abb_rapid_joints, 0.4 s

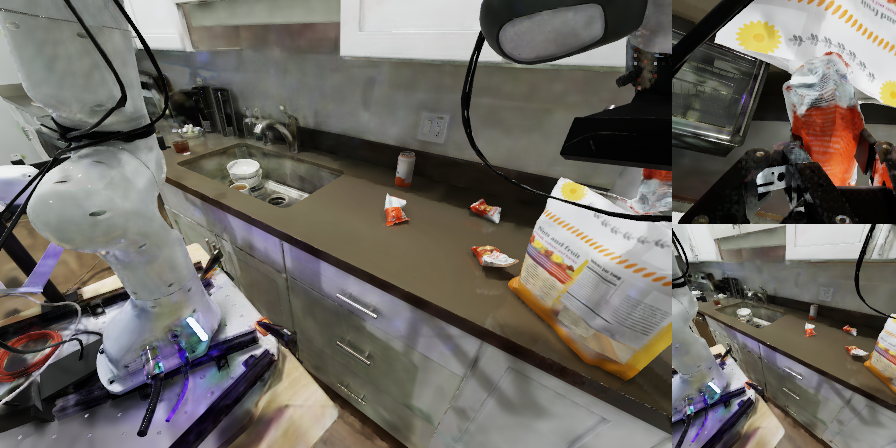R joints -26 10 -27 -107 56 146 -84, 505 -541 357, 70 -24 -68, 15 97 -18, 40. Camera -8 -485 481, 56 60 -57, 73 -68 0
MoveAbsJ [-25.5,10.0,-27.2,-106.9,55.9,145.8,-84.2], vmax, fine, tool0;
g_MoveTo 40.2;

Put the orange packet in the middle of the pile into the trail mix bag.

MoveAbsJ [-25.4,12.7,-26.6,-103.6,56.0,145.4,-82.4], vmax, fine, tool0;
g_MoveTo 0.9;
